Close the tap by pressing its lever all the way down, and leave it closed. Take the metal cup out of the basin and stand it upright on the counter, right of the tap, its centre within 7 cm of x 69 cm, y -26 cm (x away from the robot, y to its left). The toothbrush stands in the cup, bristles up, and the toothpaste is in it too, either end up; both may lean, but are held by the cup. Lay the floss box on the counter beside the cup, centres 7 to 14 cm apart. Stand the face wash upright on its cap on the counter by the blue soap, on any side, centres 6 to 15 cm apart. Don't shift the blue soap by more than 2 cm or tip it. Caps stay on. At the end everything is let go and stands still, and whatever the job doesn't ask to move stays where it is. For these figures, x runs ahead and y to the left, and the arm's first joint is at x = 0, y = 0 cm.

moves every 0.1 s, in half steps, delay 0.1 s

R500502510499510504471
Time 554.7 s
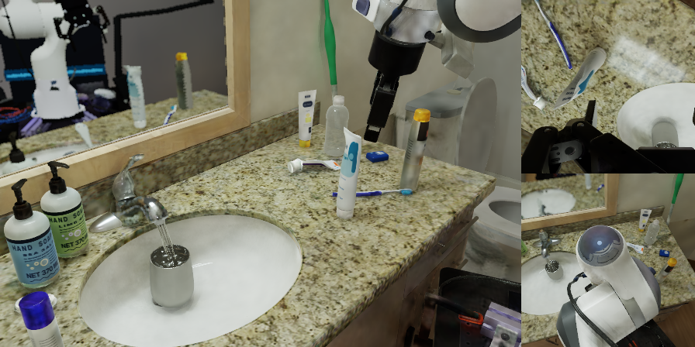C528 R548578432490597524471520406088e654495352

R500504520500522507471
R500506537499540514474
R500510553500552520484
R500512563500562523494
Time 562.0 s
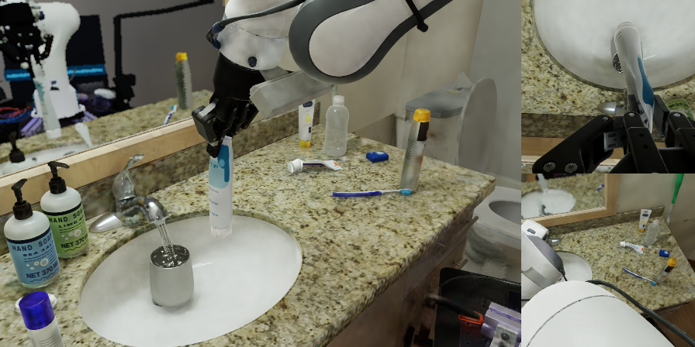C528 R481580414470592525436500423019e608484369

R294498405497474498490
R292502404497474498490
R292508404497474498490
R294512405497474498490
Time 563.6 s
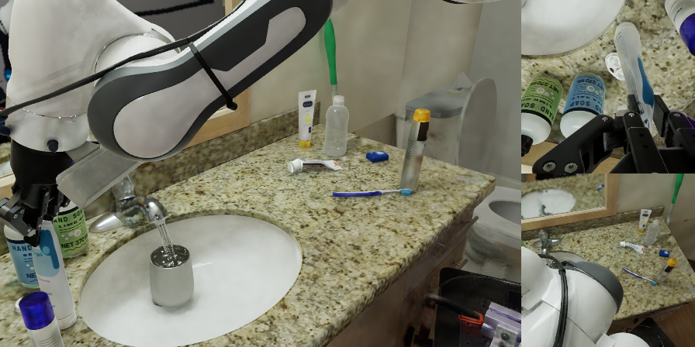C528 R424597381467593514465502406019e560507381

R474496501
R474496501
R474496501
R474496501
R476496502
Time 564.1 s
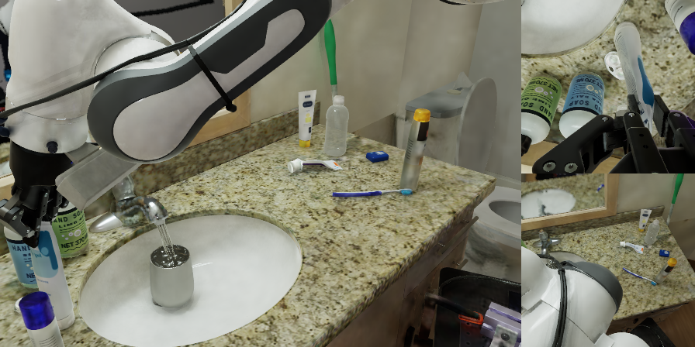C528 R423597381466593514465501406019e560507381

R482496501
R489496502
R494498501
hold
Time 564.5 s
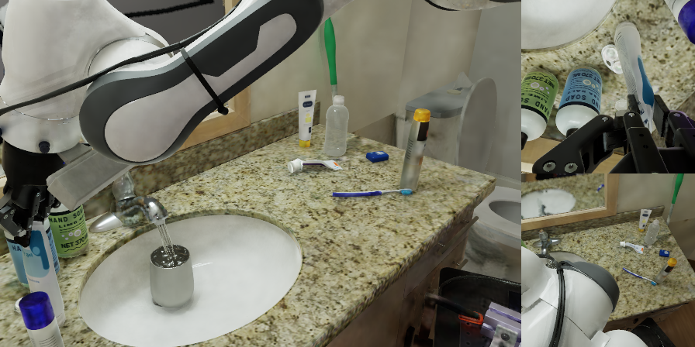C528 R421597381465593513465500406019e559509381

hold
R504498501
R504500501
R504500501
R504500501
R504498501
R504500501
R504500501
R504498501500500500536
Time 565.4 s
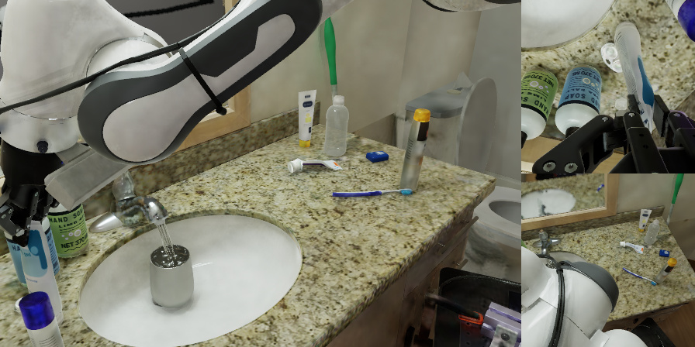C528 R420597381465593513464500407019e558509381

R504498501500500500536
R504498501500500500536
R504500501500500500527
R504500501500500500518
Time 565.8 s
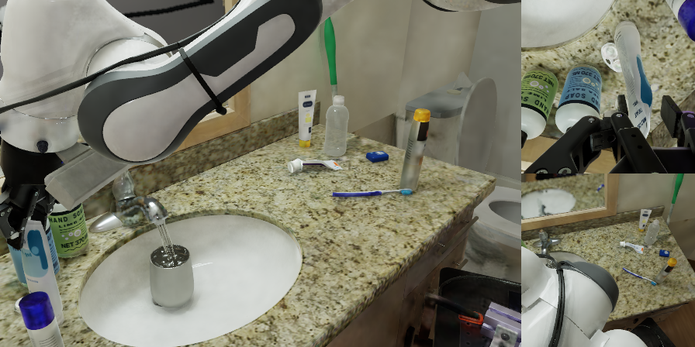C528 R420597381465593513464500407042e558509381

R506500499500500500509
R506500499
R506502499
R506502499
R506502499
